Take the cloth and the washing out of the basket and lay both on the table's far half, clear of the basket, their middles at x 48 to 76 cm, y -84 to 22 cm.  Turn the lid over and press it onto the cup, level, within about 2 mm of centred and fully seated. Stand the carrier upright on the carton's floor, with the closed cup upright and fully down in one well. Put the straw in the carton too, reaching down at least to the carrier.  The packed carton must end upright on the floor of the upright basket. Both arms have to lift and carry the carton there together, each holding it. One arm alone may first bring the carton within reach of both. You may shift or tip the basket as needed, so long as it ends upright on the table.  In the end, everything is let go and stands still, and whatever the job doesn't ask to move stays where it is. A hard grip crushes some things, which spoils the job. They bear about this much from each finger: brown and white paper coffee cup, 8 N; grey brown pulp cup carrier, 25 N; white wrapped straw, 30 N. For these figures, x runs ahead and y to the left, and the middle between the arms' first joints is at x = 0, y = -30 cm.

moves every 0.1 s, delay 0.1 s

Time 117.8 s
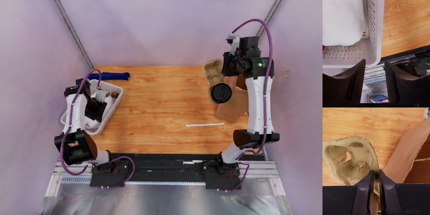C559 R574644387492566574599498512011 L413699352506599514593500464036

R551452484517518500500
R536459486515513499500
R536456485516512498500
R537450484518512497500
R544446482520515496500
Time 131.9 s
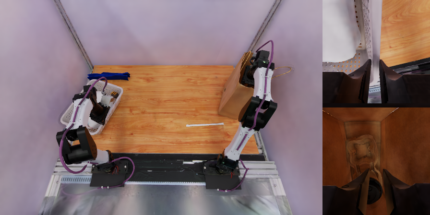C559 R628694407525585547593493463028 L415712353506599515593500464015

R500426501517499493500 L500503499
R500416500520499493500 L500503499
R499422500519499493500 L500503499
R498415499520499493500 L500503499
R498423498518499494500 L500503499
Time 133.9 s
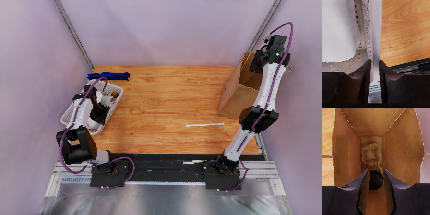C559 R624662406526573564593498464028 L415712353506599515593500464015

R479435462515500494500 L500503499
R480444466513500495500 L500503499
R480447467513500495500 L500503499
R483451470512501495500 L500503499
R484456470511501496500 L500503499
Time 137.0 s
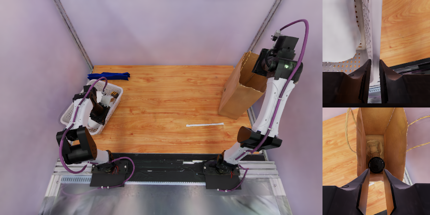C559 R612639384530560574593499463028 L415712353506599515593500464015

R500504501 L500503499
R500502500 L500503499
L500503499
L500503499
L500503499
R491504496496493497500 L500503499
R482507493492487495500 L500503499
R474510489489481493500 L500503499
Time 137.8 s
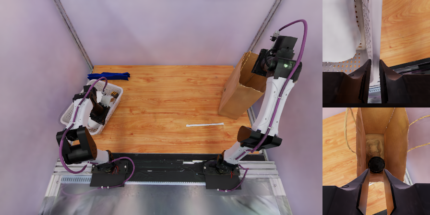C559 R612640385530561573593499463028 L415712353506599515593500464015

R471512486487478491500 L500503499
R471513483486476490500 L500503499
R471513482486476490500 L500503499
R470516480486475490500 L500503499
R470519480485475490500 L500503499
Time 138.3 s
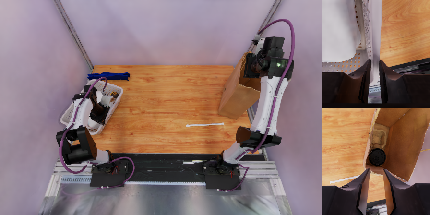C559 R601644382518570570598486489028 L415712353506599515593500464015

R471521479486475490500 L500503499
R472518478488476490500 L500503499
R474517478489477490500 L500503499
R475516478490477491500 L500503499
R476517479490477491500 L500503499
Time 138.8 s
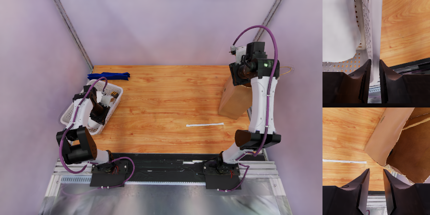C559 R590654378507580560595476520028 L415712353506599515593500464015

R476521479490477491500 L500503499
R476523479489477490500 L500503499
R475524480489477490500 L500503499
R476523482490477490500 L500503499
R478524482490477490500 L500503499
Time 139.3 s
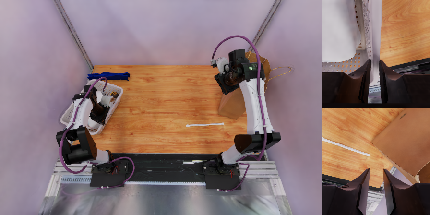C559 R579665373500588547583474549028 L415712353506599515593500464015

R479524482490477490500 L500503499
R479523483491477490500 L500503499
R479522484492477490500 L500503499
R479523485492477490500 L500503499
R479523486491477490500 L500503499
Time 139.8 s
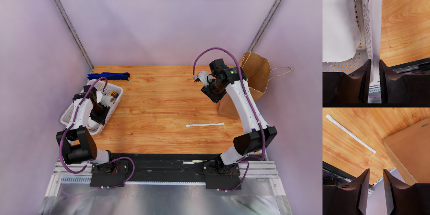C559 R568677368498595532562476574028 L415712353506599515593500464015

R479524487491477490500 L500503499
R479526488490477490500 L500503499
R479531489488477490500 L500503499
R479532489487477489500 L500503499
R479532488487477489500 L500503499
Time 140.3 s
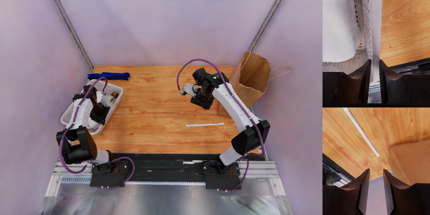C559 R558687363501598521536481591028 L415712353506599515593500464015

R479531487488477489500 L500503499
R480530487488477490500 L500503499
R483531488488479490500 L500503499
R486532489489481491500 L500503499
R491537490491485492500 L500503499
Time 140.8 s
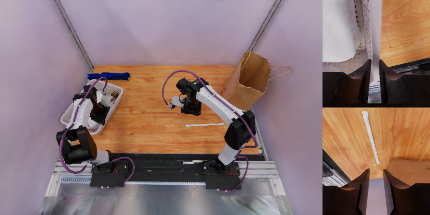C559 R548700360507599508509491599028 L415712353506599515593500464015

R494540492492488494500 L500503499
R497539494494490495500 L500503499
R498535497496493497500 L500503499
R500530498498495498500 L500503499
R501523499499497498500 L500503499
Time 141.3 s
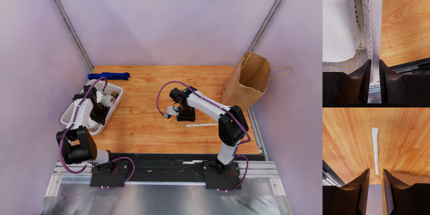C559 R544714358512599502497498600028 L415712353506599515593500464015

R502519499499497499500 L500503499
R503515499498497498500 L500503499
R504513497498498498500 L500503499
R504511496497498498500 L500503499
R505511495497498498500 L500503499
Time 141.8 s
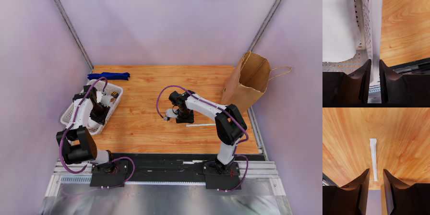C559 R544721359511599504496497600028 L415712353506599515593500464015

R505510495497498497500 L500503499
R506511495497498497500 L500503499
R506508495497498497500 L500503499
R506505494497498497500 L500503499
R506501494497498497500 L500503499
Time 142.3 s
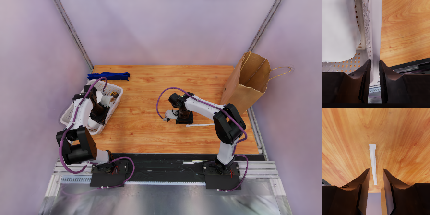C559 R543725359511599504496496600028 L415712353506599515593500464015

R506500494496498497500 L500503499
R507500493496498497500 L500503499
R507500493496498497500 L500503499
R506500493496498497500 L500503499
R506500493497499497500 L500503499
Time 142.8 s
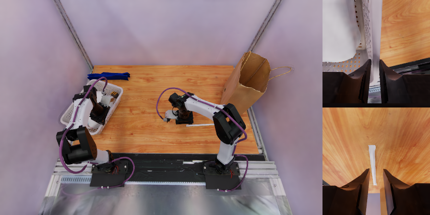C559 R543725359511599504495496600028 L415712353506599515593500464015

R505500494497499497500 L500503499
R504500496 L500502499
R502500498 L500503499
L500503499
L500503499
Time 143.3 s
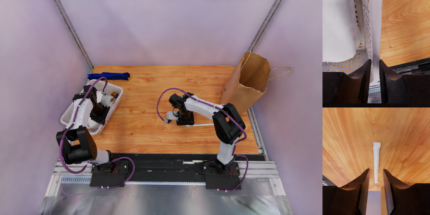C559 R545726357514599501494500600028 L415712353506599515593500464015

L500503499
L500503499
R499511501 L500503499
R500520501 L500503499
R500521501 L500503499
R499521503 L500503499
R496518507503501503500 L500503499
R495514507504501503500 L500503499
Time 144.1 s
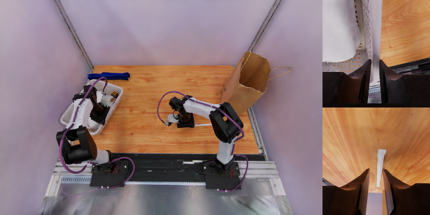C559 R546731356516599499494503600028 L415712353506599515593500464015

R495514507503501503500 L500503499
R496513506503501503500 L500503499
R496512506503501503500 L500503499
R497509505502501502500 L500503499
R497509505502501502500 L500503499
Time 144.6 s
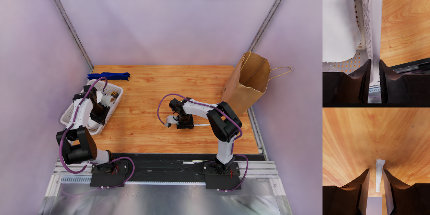C559 R546736356515599500494501600028 L415712353506599515593500464015

R496509505502501502500 L500503499
R497510505502501502500 L500503499
R497512504502501502500 L500503499
R497512503 L500503499
R497511503 L500503499
